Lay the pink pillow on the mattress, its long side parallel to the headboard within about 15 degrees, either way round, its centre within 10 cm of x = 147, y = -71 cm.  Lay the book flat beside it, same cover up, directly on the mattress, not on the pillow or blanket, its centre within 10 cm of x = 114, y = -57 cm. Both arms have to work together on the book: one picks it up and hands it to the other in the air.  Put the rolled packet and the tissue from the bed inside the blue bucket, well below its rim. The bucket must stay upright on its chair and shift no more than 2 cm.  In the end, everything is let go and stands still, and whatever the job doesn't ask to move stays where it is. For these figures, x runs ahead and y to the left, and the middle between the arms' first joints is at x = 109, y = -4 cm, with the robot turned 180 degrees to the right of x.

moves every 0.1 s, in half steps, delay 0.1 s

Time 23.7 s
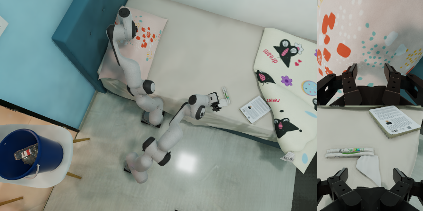C574 R618865362576563514518501402085e491837267 L440818488494596527402499480051e463830382

R517492508498496495500
R514492507
R511494506
R510498507
R507500506
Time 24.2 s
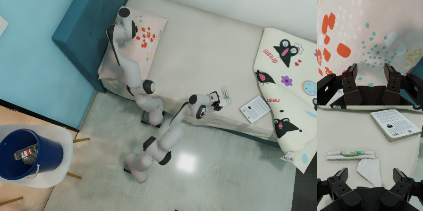C574 R620864363577562514519499402085e492838267 L440818488494596527402499480051e463830382

R504500505
hold
hold
hold
hold
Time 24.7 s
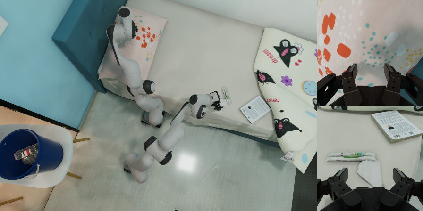C574 R621864363577562515519499402085e494839268 L440818488494596527402499480051e463830382

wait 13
R521518502501502502500
R543534507500500504500
R541532508
R551538512501500506500
R553536516
R551532517502500505500
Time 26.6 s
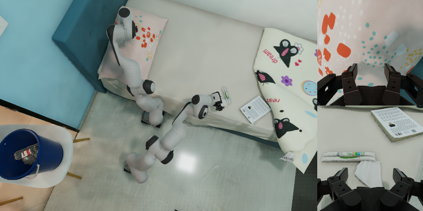C574 R627870364576563514519499402085e498843270 L440818488494596527402499480051e463830382

R540534515
R528532514
R518530512
R511518510
R508514508
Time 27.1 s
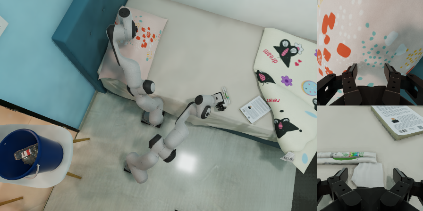C574 R631876365575564514519499402085e502848272 L440818488494596527402499480051e463830382

R506514508
R506516508
R506520508
R505520507
R505516507
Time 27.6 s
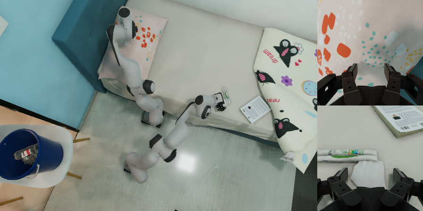C574 R631878365575565514519499402085e502848272 L440818488494596527402499480051e463830382

R504510505
R502510504502500499460
R502510504502500499460
R503510503503502501460
R504514498501502502460
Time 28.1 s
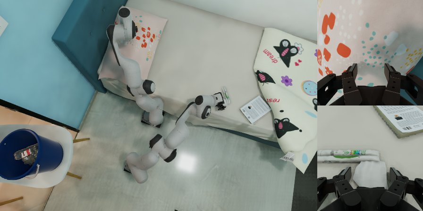C574 R631878367575564516521500402063e502849272 L440818488494596527402499480051e463830382

R504516494499504503460
R505518491499504503460
R505516491499504503460
R505516491499504503460
R505516491
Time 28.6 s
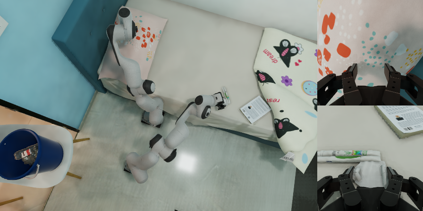C574 R631878367575564516520501402060e502848272 L440818488494596527402499480051e463830382

R503516492
R503516492
R503516492
R503516492
R503516492
R503516492
R503516492
R503516492
R503516492
R503516492
R503516492
R500508491e498498501
R487486486497502503490e488486497
R469452479493500505490e469468490
R442410467490498507490e445444480
R404364457489494509490e416418467
R365324446489488514490e387398452
R327304430488482516490e361384433
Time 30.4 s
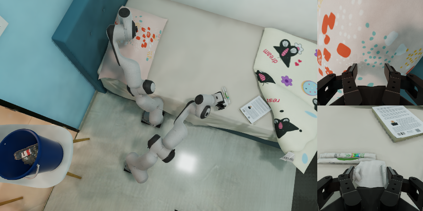C574 R622860362572567516523498403060e494841269 L440818488494596527402499480051e463830382

R357358439490486513490e386408441
R338364425492482517490e373412425
R312370417494474520490e360418411
R274360403498462525490e338422390
R315392422499468518490e367442408
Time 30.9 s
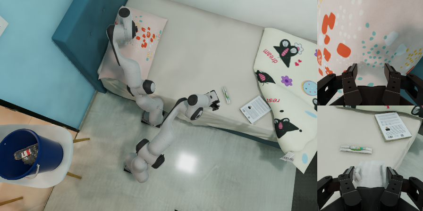C574 R593830350562575523536498407060e474828257 L440818488494596527402499480051e463830382

R288390410502462519490e355452389
R261398405507450521490e347466373
R313434428505458517490e383478399
R285426416511450515490e371492378
R258426408517438514490e365506363
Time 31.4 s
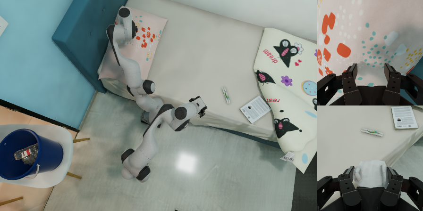C574 R562812337549579537555505416060e454822242 L440818488494596527402499480051e463830382

R305450431515448513490e395510391
R284444416519440509490e390524374
R265444409525430507490e390540365
R242444402530418504490e392554355
R304462423525438502490e419546385
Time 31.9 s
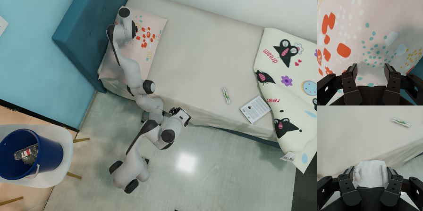C574 R520797320522575563582520447060e435825221 L440818488494596527402499480051e463830382

R310466418527440497490e426556386
R320474424527438497490e436558395
R324476429529436496490e446560403
R346480433526444495490e456556415
R385488448522458495490e468546433
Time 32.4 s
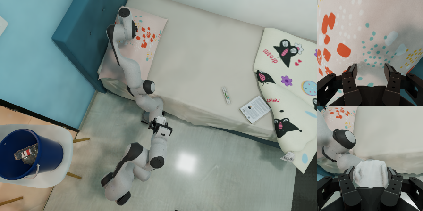C574 R493791307502565576594524476060e425832207 L440818488494596527402499480051e463830382

R425496470514472496490e482532453
R454502490508480499490
R470502500505486498490
R476502504505486498490
R477498502505488498490
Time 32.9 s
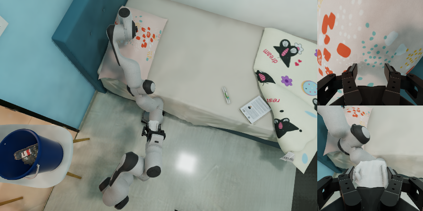C574 R487791304498562578596523484060e422836201 L440818488494596527402499480051e463830382

R476494500506488499490
R479494498506492499490
R485496496504494500490
R491498495
R497500497
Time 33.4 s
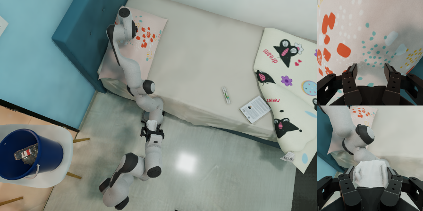C574 R484790304494560580597523490060e422837200 L440818488494596527402499480051e463830382

hold
hold
R502500504
R502500504
R502498504
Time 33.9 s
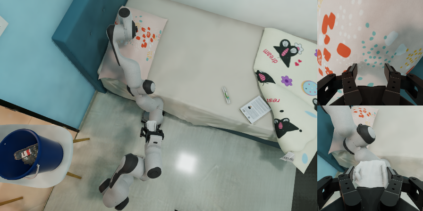C574 R484791303493560580597524490060e422837200 L440818488494596527402499480051e463830382

R503498503
R503498503
R503498503
R503498503
R503498503
R503498503
hold
R486490504502498499490e499498503
R445468509505490498490e495500504
R381436518511478495490e489502505
R303404519515464494490e484504507
R226384508517448490490e477506508
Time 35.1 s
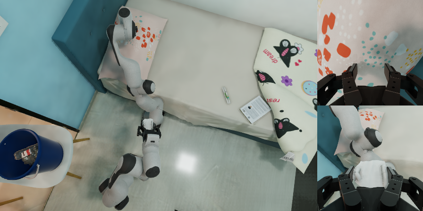C574 R471783307486555582597524501060e421837200 L440818488494596527402499480051e463830382

R284416495511460491490e483506505
R244418475511452491490e481506506
R192424451510438489490e477506508
R255446455506450493490e484502509
R207458426505442487490e480506509
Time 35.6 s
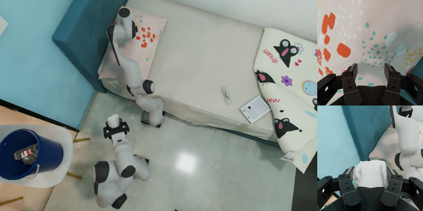C574 R414765303457546577590514542060e417839201 L440818488494596527402499480051e463830382

R304480442500460489490e488502507
R241490405500444485490e483504510
R190508362497428479490e479506512
R254514384497444484490e483504510
R244536351497440477490e480508509
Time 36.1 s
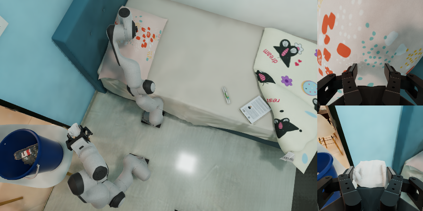C574 R367762286435548559569505572060e413840201 L440818488494596527402499480051e463830382

R249558323493434475490e480508509
R316550361493448479490e487502510
R326562349492450477490e485504511
R349570346489450476490e487504510
R365570348489452476490e487502510
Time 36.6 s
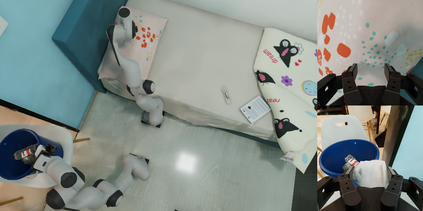C574 R325772254424558528534499594060e409843202 L440818488494596527402499480051e463830382

R405560385491466480490e491502509
R449540433494482485490e494500507
R483524471494492492490
R499514492493498494490
R501514497493500494490
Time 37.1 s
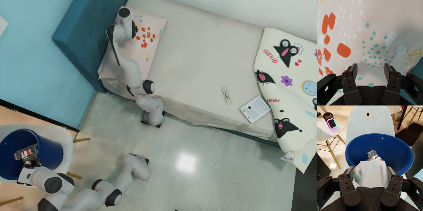C574 R315777243424562520523497597060e408843202 L440818488494596527402499480051e463830382

R502514499493500494490
R501514497493500494490
R501512497494500496490
R500508500
R498504501
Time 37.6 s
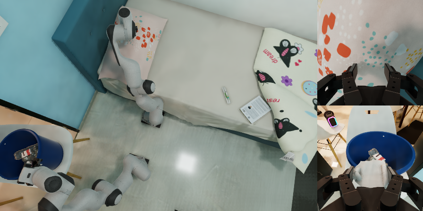C574 R316778242425564518523499597060e408843202 L440818488494596527402499480051e463830382

hold
hold
hold
hold
R474510511501502497490
R449522523500502496490
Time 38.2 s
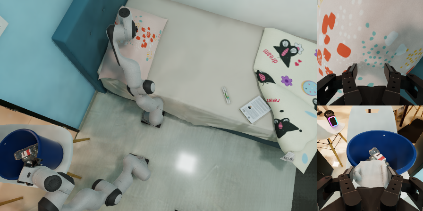C574 R315779243426565517523500597060e407843204 L440818488494596527402499480051e463830382

R427532532
R437522530
R435520531501502497490
R430520529
R422522530503502497490
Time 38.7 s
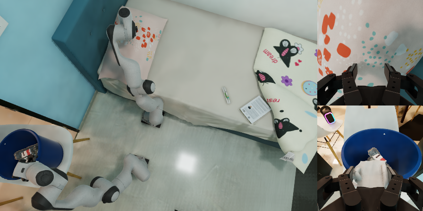C574 R304786247428568516523501597060e403844208 L440818488494596527402499480051e463830382

R439514525
R438518528
R436522528502500499490
R430528529502500499490
R428542534501500497490
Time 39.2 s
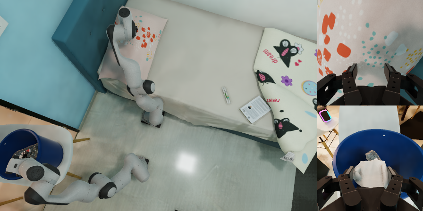C574 R292792253430570516523501597060e399845214 L440818488494596527402499480051e463830382

R428550536503502497490
R433554536503502497490
R436562537503502497490
R437570536503502497490
R441576539505502496490
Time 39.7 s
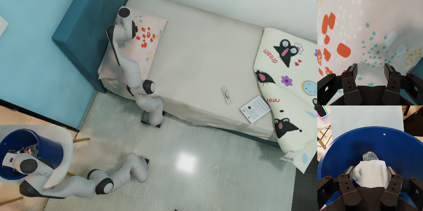C574 R281803258434574513522502597060e395847219 L440818488494596527402499480051e463830382

R456556530505502498490
R461554530505502498490
R465550529
R467550530504500500490
R469548529
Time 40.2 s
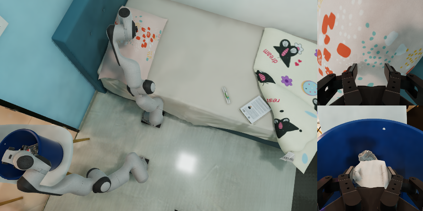C574 R275813262437577513523502597060e391851220 L440818488494596527402499480051e463830382

R471542528507500501490
R477532523507500501490
R484528518507500501490
R488524516507498501490
R489524514508498503490
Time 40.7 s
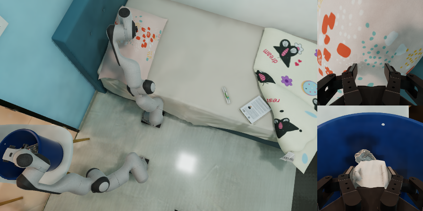C574 R272819264439578513524502597060e389853220 L440818488494596527402499480051e463830382

R490526513508498503490
R490528511505498502490
R491528509505498502490
R492522506506498504490
R493516505506498504490
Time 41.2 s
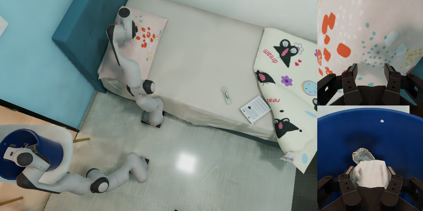C574 R272822266440579513524502597060e388855219 L440818488494596527402499480051e463830382

R495510502506498504490
R495508502506498504490
R495506504506498504490
R495506504506498504490
R497506503506500504490
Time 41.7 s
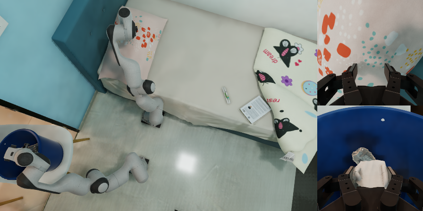C574 R271823265439578514523501597060e387856218 L440818488494596527402499480051e463830382

R498506505
R501504506
R503502507
R505498507
R506496504
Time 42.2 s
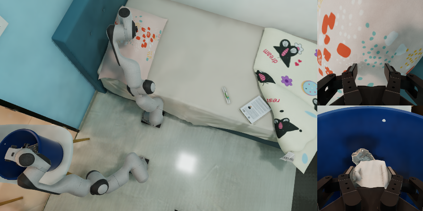C574 R270824266438577515523500597060e387857216 L440818488494596527402499480051e463830382

R504496500
hold
hold
hold
hold
R501502502499500498521
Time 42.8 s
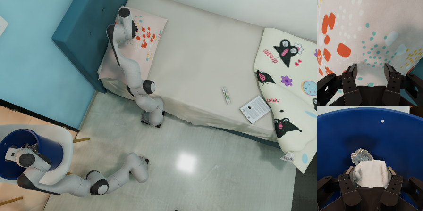C574 R271824266438577515523500597060e387857216 L440818488494596527402499480051e463830382

R500502500499500498521
R502502499499500498521
R500502500499500498514
R500500500499500498505
R499500498
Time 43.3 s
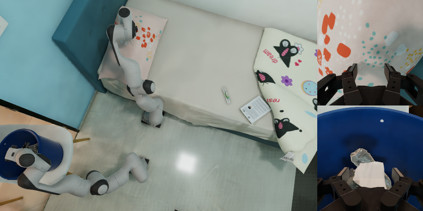C574 R271824266438577516524499597080e387857216 L440818488494596527402499480051e463830382

hold
hold
hold
hold
hold
hold
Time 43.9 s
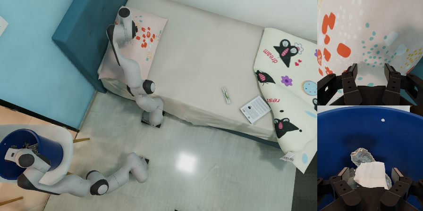C574 R271824266438577516523499597080e387857216 L440818488494596527402499480051e463830382

R518460486500500504500
R533422470499500507500
R549390458500500511500
R559372450500498511500
R562368446500498511500
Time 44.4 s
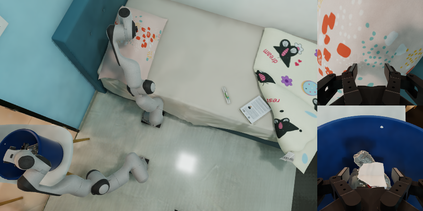C574 R275812263435574517524499597080e390852218 L440818488494596527402499480051e463830382

R559370445500498511500
R540410458501498506500
R524450474
R507484490
R496502500
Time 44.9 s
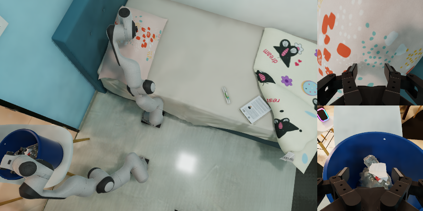C574 R284795256431571516522500597080e397844222 L440818488494596527402499480051e463830382

R492508501
R494506501
R496504500
R496504500
hold
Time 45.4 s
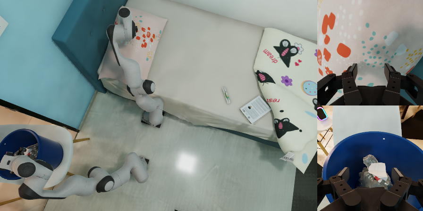C574 R283796256432572517523499597080e397844223 L440818488494596527402499480051e463830382

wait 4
R511490519501504502500e500500496
R546466565506514504500e505496496
R605432628512528508500e512492493
R685394690519542513500e521484488
R660412648514530511500e518486487
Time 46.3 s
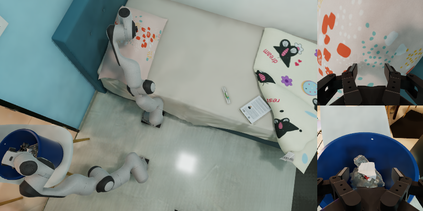C574 R297787275434568533539494592080e398842223 L440818488494596527402499480051e463830382

R723402662514536511500e524484485
R799404672514546511500e529482481
R743430629512536508500e520490480
R810436621509542511500e523488479
R714468569505526507500e513496481
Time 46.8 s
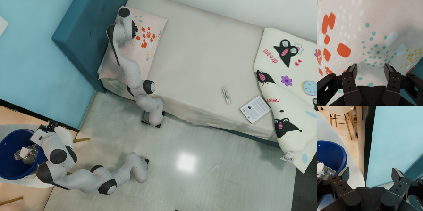C574 R346769305442559555564492576080e403839222 L440818488494596527402499480051e463830382

R797478568506538508500e515496474
R711492538505526507500e507500477
R796508531502536510500e513500475
R711514512501524508500e506502480
R780538496497530512500e511500475
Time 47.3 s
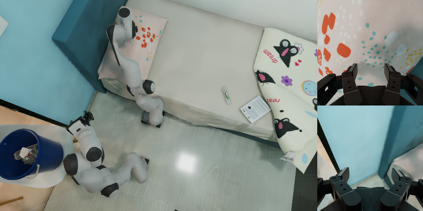C574 R396767314453555569581496558080e408836219 L440818488494596527402499480051e463830382

R821566474495534518500e515498474
R749562471497526512500e510500478
R745580455497520517500e510500478
R715594446495518518500e508502479
R690600440494516516500e504504481
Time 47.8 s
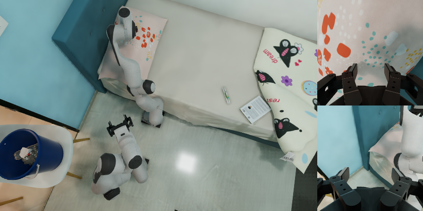C574 R443777309461554575591507542080e411835216 L440818488494596527402499480051e463830382

R634582447497510512500e502506484
R571552467499504507500e496506491
R523528483
R499514492
R494508492
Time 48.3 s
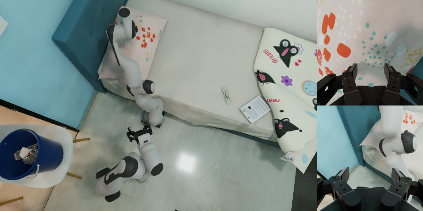C574 R460786303462553576592515537080e412835214 L440818488494596527402499480051e463830382

R495508493
R498508495
R501508497
R504506498
R504502500
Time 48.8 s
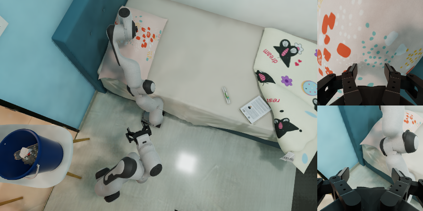C574 R459787303462553575592513537080e411836214 L440818488494596527402499480051e463830382

hold
hold
R509498505e505496502
R531496521500506500500e513488510
R568496544500512500500e527478521
R616496573499522503500e546464534
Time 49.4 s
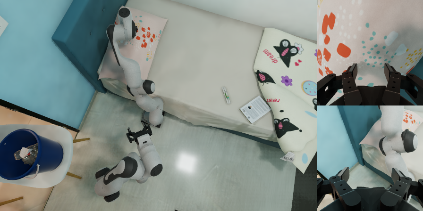C574 R462788304463553576593513535080e413834216 L440818488494596527402499480051e463830382

R660500604497528503500e568450551
R701508628497534503500e590440565
R733516642495538502500e611436578
R676508606496528500500e591452562
R691514610495530498500e604454568
